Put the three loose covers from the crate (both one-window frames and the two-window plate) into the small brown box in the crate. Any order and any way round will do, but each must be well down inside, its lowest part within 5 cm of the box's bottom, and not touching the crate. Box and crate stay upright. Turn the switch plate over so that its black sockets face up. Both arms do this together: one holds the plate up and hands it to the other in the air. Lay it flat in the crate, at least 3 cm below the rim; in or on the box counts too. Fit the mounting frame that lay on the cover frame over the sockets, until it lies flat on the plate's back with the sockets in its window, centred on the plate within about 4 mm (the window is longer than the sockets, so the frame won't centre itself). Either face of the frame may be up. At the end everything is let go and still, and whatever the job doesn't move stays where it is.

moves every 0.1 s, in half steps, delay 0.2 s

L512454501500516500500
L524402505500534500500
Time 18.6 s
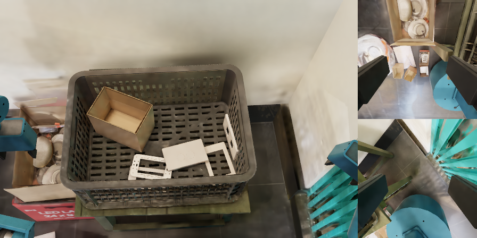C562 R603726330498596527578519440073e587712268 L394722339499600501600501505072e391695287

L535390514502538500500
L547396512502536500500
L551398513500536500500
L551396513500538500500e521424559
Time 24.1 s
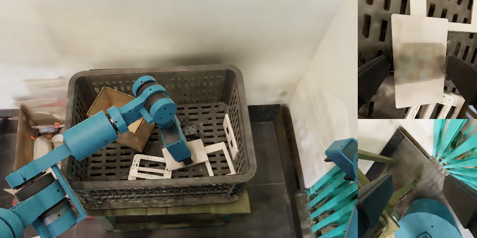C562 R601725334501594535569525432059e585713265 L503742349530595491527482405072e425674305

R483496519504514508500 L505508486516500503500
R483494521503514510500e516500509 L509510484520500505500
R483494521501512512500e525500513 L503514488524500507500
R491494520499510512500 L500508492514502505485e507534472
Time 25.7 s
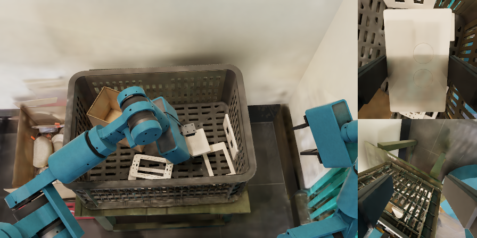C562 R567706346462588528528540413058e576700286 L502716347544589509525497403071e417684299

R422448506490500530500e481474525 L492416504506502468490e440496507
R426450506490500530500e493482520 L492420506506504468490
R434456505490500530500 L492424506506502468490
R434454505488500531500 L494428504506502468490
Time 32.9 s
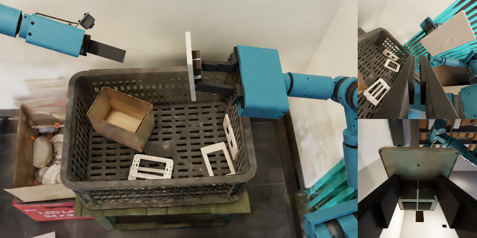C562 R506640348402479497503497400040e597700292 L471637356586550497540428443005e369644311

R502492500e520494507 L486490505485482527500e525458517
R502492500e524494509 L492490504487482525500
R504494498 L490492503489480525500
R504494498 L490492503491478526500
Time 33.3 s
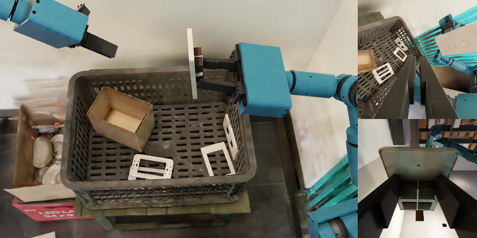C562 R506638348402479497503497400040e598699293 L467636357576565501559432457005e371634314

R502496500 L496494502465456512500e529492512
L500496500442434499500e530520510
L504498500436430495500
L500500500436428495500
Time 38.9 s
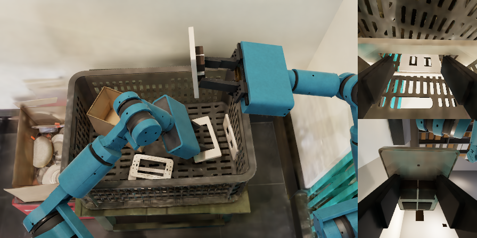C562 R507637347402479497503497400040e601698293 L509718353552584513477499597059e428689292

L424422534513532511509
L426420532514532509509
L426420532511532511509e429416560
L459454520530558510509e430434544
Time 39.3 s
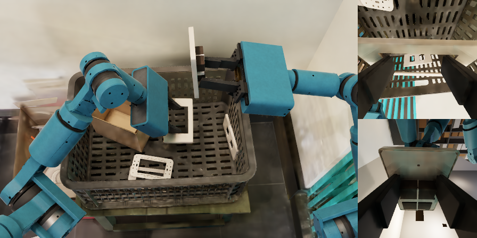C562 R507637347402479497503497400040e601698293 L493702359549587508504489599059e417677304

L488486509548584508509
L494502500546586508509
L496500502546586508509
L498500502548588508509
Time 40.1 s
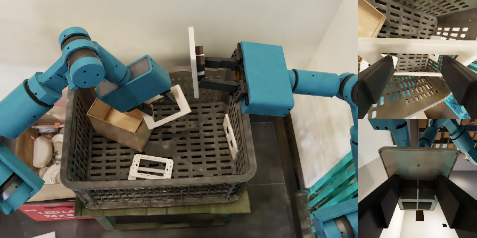C562 R507637347402479497503497400040e601698293 L488696361547588507588453501059e401662313

L498500502504506500509
L500500500500500500509
L500500500500500500509
L465518514507506516509e502498500
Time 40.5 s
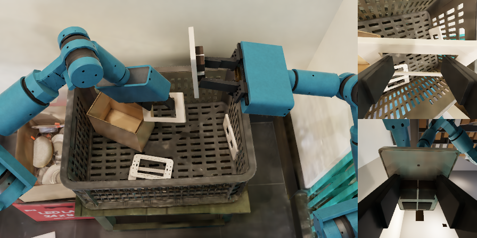C562 R507637347402479497503497400040e601698293 L488696362547588507587456478059e399660314

L386548546524516549509e500498500
L333552562529524568509e498500500
L366530545517518555509e498500500
L447510515505506522509e500498500
L492502502500500502509
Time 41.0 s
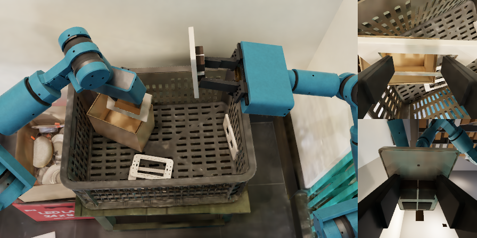C562 R507637347402479497503497400040e601698293 L459705372510598518592498460059e399660314

L500500500500500500509
L500500500500500500509
L500500500500500500509
L502508500500500500509
L504518500500500500509
L502524500500500500509
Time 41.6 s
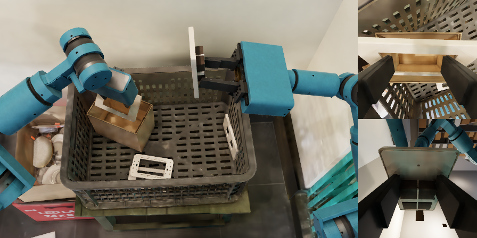C562 R507637347402479497503497400040e601698293 L458705372509598518592499460059e399661314

L500526500500500500509e515532487
L500528498500500500509e517536485
L504528496498500500509
L500526498500500500509
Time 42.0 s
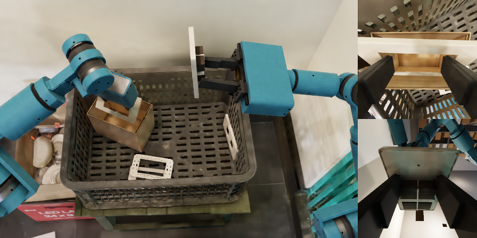C562 R507637347402479497503497400040e601698293 L458711372508598519592500460059e400665312

L500526500500500500509
L498528500500500500509
L498528500500500500509e511528487
L500528498500500500509e515528485
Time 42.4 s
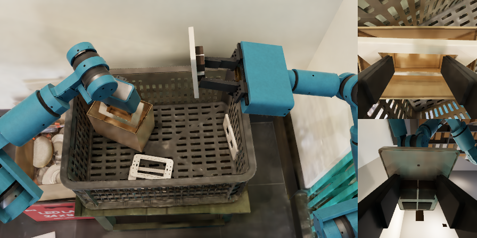C562 R507637347402479497503497400040e601698293 L459717372509598519592499460059e401669310

L504528496500500500509
L500528498498500500509
L500526500498500500509
L500526500500500500509
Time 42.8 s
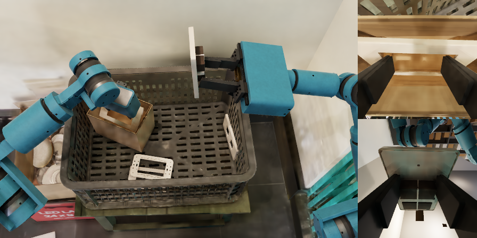C562 R507637347402479497503497400040e601698293 L458723372508598518592499460059e402673308

L500528500500500500509
L498528498500500500509
L500526498500500500509e509520486
L500526500500500500509e513520487
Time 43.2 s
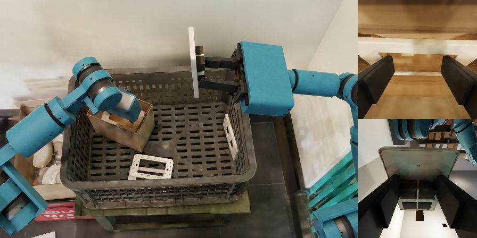C562 R507637347402479497503497400040e601698293 L459728372509598518592499460059e402676306

L502526498500500500509
L500516498500500500496
L500504500
hold
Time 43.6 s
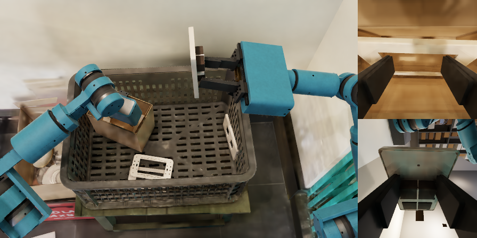C562 R507637347402479497503497400040e601698293 L458733372509598519592499461058e403679304

hold
hold
hold
L500486500
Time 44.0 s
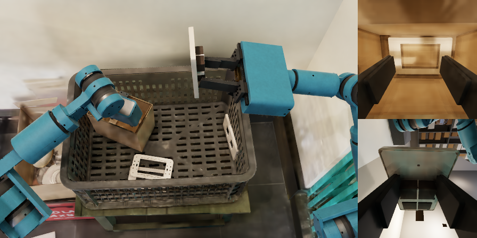C562 R507637347402479497503497400040e601698293 L458733372509598519592499461056e403679304

L500472500
L500444500
L500422500
L502412504
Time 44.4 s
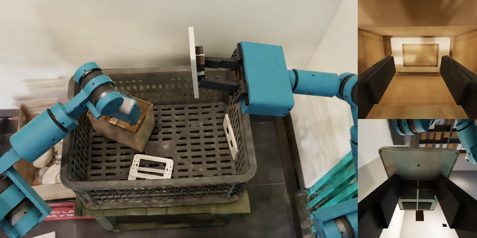C562 R507637347402479497503497400040e601698293 L458725371508598518592500460056e403675307

L502412504
L497406488496484502500
L494398470492468504500
L492402452494470502500
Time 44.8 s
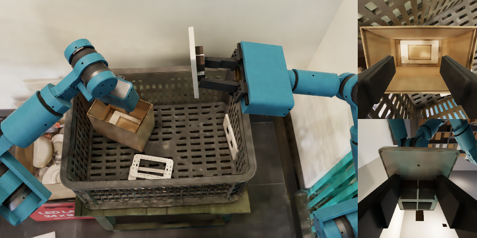C562 R507637347402479497503497400040e601698293 L457708370506598517594500466056e405668310

L489412439494474500500
L487418435496486500500e495472512
L487416435e487466513
L481414437502502500489
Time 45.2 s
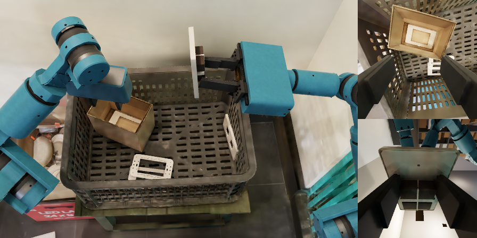C562 R507637347402479497503497400040e601698293 L455685355503599512599499484056e409661314

L485416437502500500489
L494452466
L502488494e484484505
Le480488505
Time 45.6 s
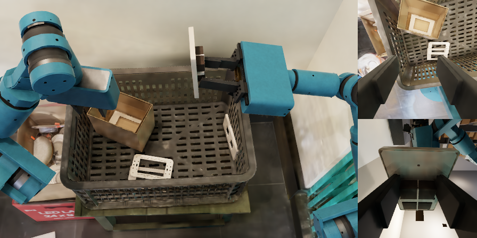C562 R507637347402479497503497400040e601698293 L452672346502599513599500484046e409656316

L496500502
hold
hold
hold
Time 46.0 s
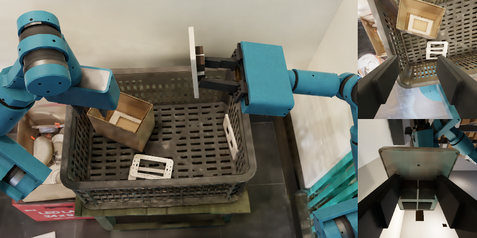C562 R507637347402479497503497400040e601698293 L452672345502599513599500484046e408654316

hold
R490512497498498494490e500498504
R466544494493496480490e495492510
R440586491488494463490e489486515
R427626486485494449490e485480521
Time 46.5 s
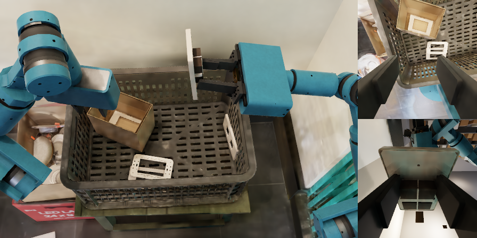C562 R501645347401491496505493400040e600696295 L452672345502599513599500484046e408654316

R429654486485496437490e481474525
R444672493486502429490e479468529
R470676504488510425490e477466529
R497668516492516423490e473466529
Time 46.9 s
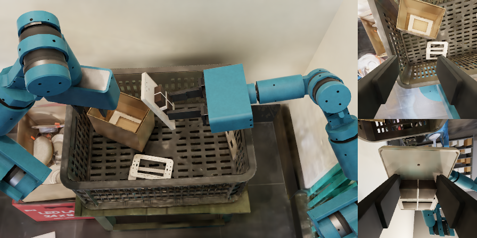C562 R489676345406533494500480402040e597692299 L452672345502599513599500484046e408654316

R521644529498522428490e473466527
R534614536505524438490e477470521
R540584538509524450490e481476517
R536554532508520464490e485482511
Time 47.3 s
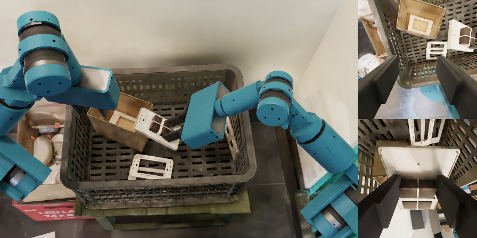C562 R493708351437577505473484405040e592686305 L452672345502599513599500484046e408654316

R523528521507510478490e490488507
R506508508502502492490e496496504
hold
hold
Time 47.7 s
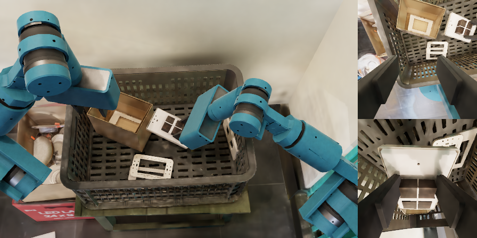C562 R498716355453587514462495408040e590683307 L452672345502599513599500484046e408654316

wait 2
R506530498498502492490e500502498
R524594495495506476490e494500498
R544632494492510464490e492498500
R544606496494508470490e492496500
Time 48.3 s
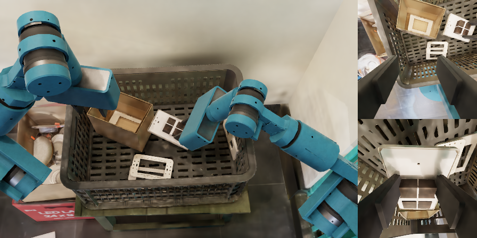C562 R500725355461591513460496409040e589682307 L452672345502599513599500484046e408654316

R520542501499502488490e498500500
R504506500
hold
hold
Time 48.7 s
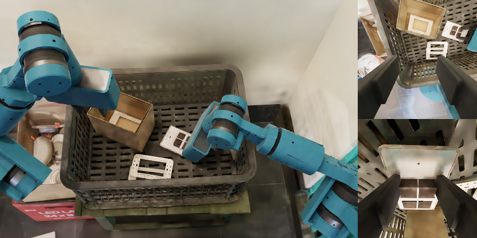C562 R506739354474596512456499410040e588682306 L452672345502599513599500484046e408654316

hold
R500512500
R500522500
R500522500
R500520500
R500514500
